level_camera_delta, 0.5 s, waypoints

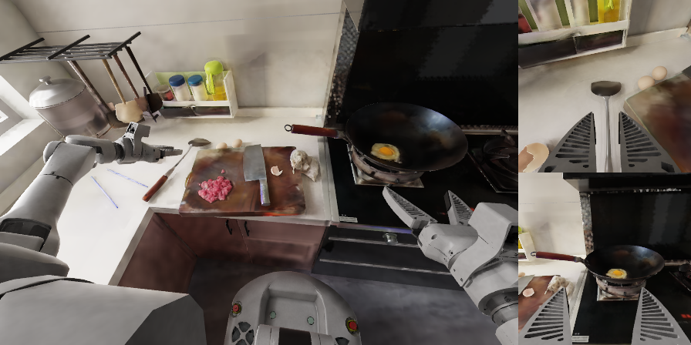R 320 422 264, 11 35 93, 99 4 -13, 119. L -404 581 633, 34 67 66, 89 0 -45, 41. Base. Head 9 50. Camera 663, -7 76 64, 100 9 0

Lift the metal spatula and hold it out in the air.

R500500500 L510547510486502508499 B500500500 E500500
